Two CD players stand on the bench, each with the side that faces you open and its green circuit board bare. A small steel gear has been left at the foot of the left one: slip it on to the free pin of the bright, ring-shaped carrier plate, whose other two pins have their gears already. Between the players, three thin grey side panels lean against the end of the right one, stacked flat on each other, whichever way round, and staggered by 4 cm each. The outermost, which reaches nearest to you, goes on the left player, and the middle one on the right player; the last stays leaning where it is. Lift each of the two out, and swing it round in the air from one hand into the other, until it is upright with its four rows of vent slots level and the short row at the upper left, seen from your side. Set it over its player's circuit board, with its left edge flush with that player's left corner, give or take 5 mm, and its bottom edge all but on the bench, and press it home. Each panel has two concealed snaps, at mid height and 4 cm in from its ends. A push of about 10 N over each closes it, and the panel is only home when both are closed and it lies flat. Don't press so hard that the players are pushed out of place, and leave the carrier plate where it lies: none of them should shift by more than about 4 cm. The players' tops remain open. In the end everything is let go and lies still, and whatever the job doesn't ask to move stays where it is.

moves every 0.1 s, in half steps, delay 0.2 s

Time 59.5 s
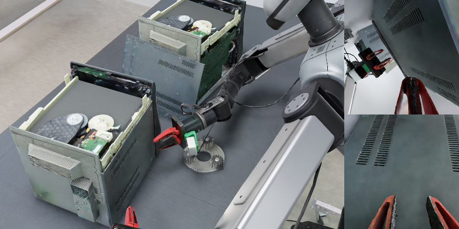C543 R484722454416513447489401493031 L469723398488510599412452494000

R531506524505502496500 L504504511504494501500
R531506524505502496500 L502504514504494501500
R529504524503500495500 L503504516504494501500
R527504527505500494500 L501504516504494501500
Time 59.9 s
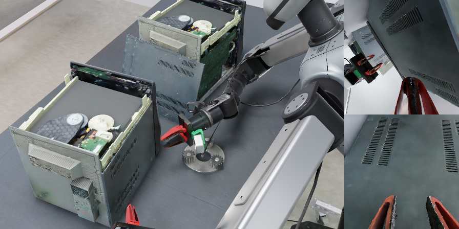C543 R488722455416514447489401491031 L468723400484508598413451490000

R526504529505500496500 L504504518504494501500
R524502530505500496500 L504504518
R522502531505500496500 L502504518504496499500
R521498533505500496500 L497502518504496501500
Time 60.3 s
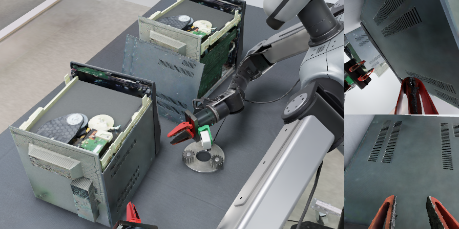C543 R494721458417517446487402489031 L468723402478505598415450484000

R522498535506500498500 L500502519504496501500
R521498533506500498500 L500504519504496501500
R520498536507502496500 L497504518
R520496536507500496500 L495504516502498499500
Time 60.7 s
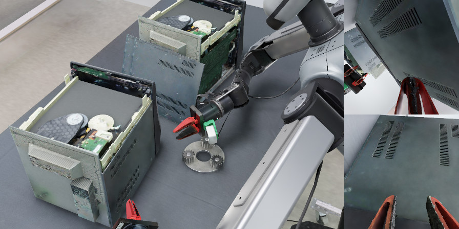C543 R498719462418520446486402486031 L468723404475503597416449480000

R519494534506500498500 L493502517502496499500
R517496534506500498500 L495500516
R519498534507500496500 L494500514504498501500
R518496536507500496500 L492500513
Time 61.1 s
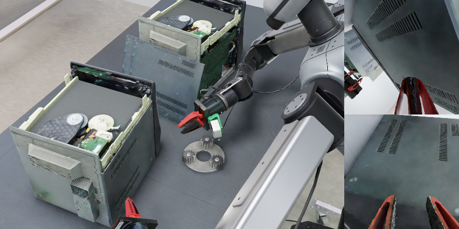C543 R502718466419523445484403483031 L467724406472502596416450477000

R518494536508500498500 L492500513
R518496536508500498500 L491500511
R518496536505502496500 L488498510
R518496536505502496500 L488496510
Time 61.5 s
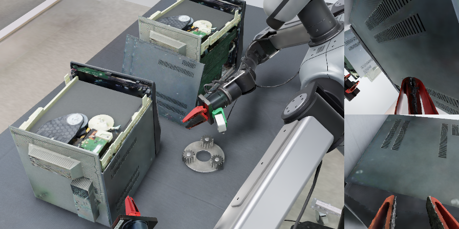C543 R505716470421526445483404479031 L466725408472501596417450476000

R520494536508500498500 L488498510
R517494534508500498500 L488498510
R515494535507500496500 L488498510
R517494534507500496500 L490498509
